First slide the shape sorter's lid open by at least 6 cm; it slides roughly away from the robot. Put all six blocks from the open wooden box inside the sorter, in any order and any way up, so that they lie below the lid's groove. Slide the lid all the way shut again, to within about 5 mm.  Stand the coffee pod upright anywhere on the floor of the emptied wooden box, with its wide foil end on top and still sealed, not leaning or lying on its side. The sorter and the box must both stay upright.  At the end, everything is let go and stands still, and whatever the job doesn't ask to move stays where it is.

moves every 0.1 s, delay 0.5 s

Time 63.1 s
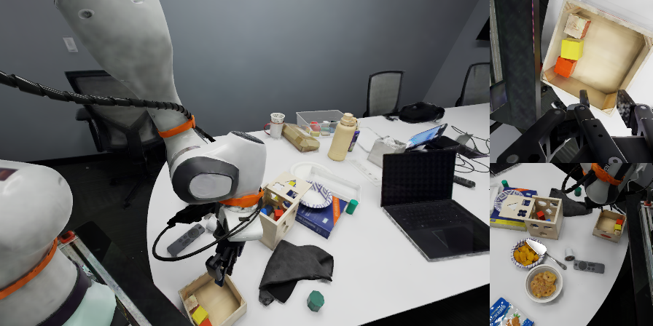C537 R487629306483594469551535579035e432471321

R498499504
R498498505
R498498505
R498498505
R498498505
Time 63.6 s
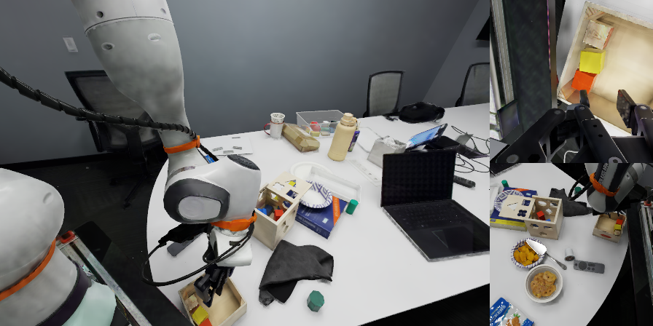C537 R482636299479592467552539576035e438475327

R498498505
R497498504
R497499503
R497499501
R496500499
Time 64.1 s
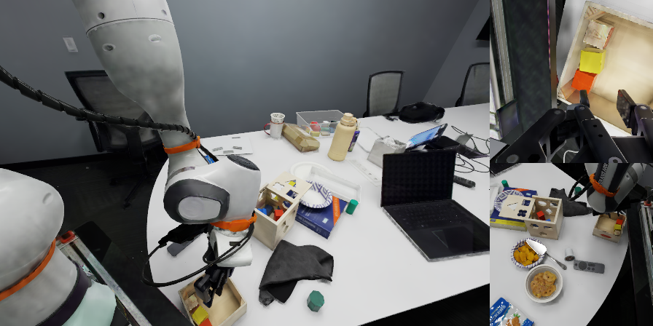C537 R482636299479592467552539576035e438476327

R496500498
R496500498
R498500499
hold
hold
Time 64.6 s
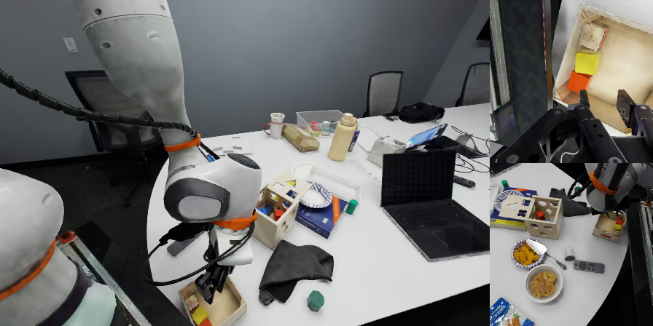C537 R482636301480593469552537577035e438475326

hold
R498512495500500500495
R495523490500500499495
R495532485500500498495
R498537479499499497500
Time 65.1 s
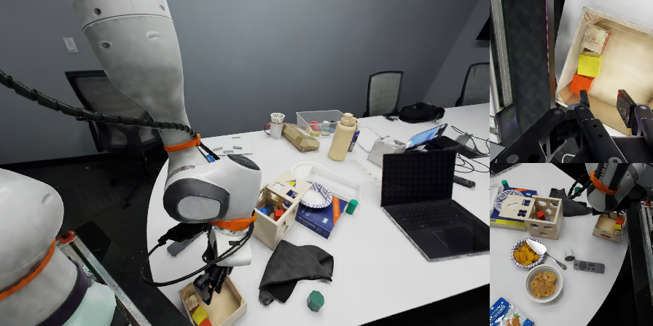C537 R481636300478593469552538576035e438475326

R499536478497499497500
R500535480497499498500
R502530485497499498500
R504526489497498498500
R505523492497498498500
R505521493497498498500
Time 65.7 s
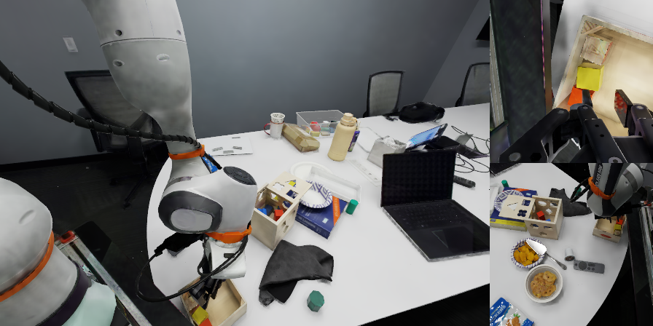C537 R478643299477593473553535577030e445478327

R506518497498499498500
R507515499498499498500
R509512502498499498500
R510510504498499498500
R512510508498499498500
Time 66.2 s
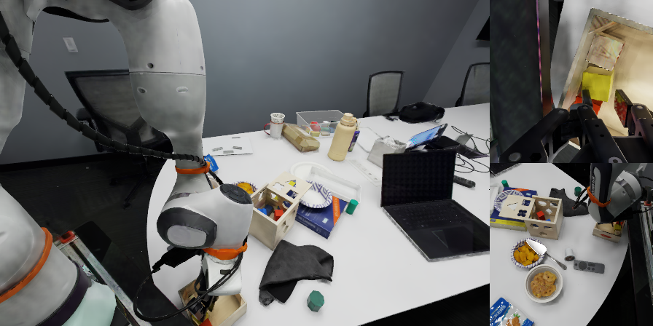C537 R476651296477593472553536577030e453485330

R514510511498499498500
R515510513498499498500
R515510514498499498500
R513510512497499498500
R500500500500500500500
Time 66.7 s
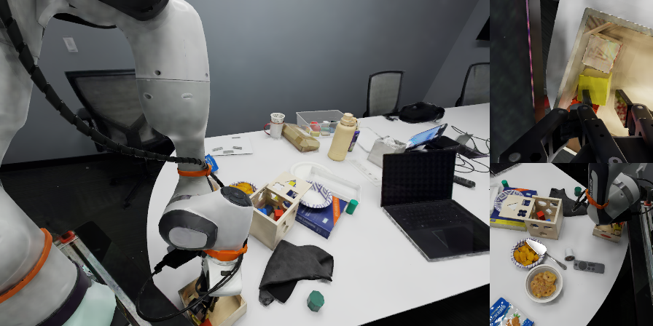C537 R477653296477593472553536577030e455487331

R500500500
R498500498
R498500498
R499503498500500498500
R499507499500500496500
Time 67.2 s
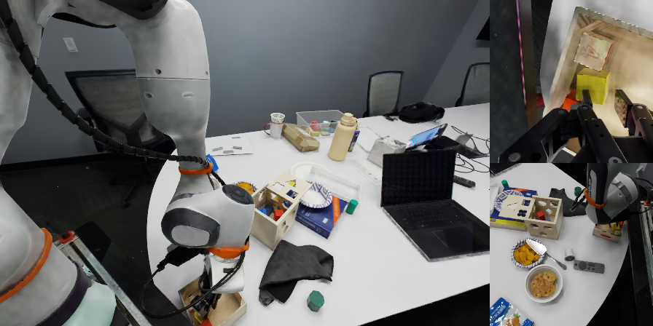C537 R478653298478594473553535577030e455487331

R502507501501500495500
R503506503502499495500
R505506505503499495500
R507506507503499495500
R509506509504499495500
R510506511504499495500
R512506512504498495500
